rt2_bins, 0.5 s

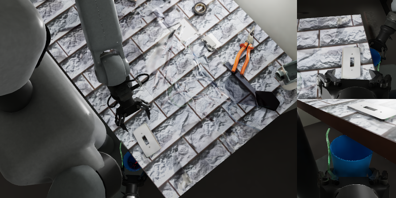R 86 -198 -116, 54 61 -58, 75 -66 0, 79. L 179 -118 87, -7 -53 -84, -99 13 0, 89. Camera 106 -268 1149, 15 18 -97, 78 -63 0

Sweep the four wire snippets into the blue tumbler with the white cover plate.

0 88 64 128 128 128 114 146 128 128 128 128 128 128 0
